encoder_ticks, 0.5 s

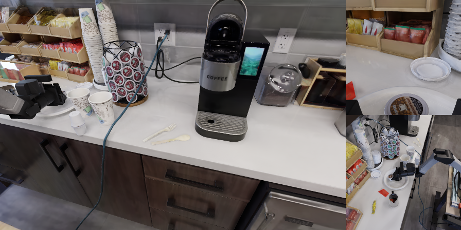R joints 15 143 81 54 -7 -1, 605 182 23, 92 37 -15, 38 -93 -1, 32. Camera 70 -580 453, 77 24 -59, 30 -95 0
2217,3671,2966,2657,1966,2042,32

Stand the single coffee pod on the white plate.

2217,3673,2966,2659,1966,2042,66
